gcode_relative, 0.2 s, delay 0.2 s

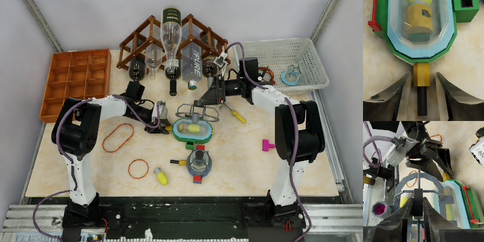R 368 -69 165, 4 99 -17, 66 -15 -74, 12. L 336 57 19, -13 -87 -47, -99 16 -3, 34. Camera -153 -37 957, 48 4 -87, 0 -100 -4

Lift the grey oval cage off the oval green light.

T1 G91 G1 X-2.1 Y-29.0 Z4.9 A-2.2 B-2.6 C-4.1 S0.0
T2 G91 G1 X1.0 Y1.4 Z9.7 A-0.1 B-0.2 C0.0 S34.4
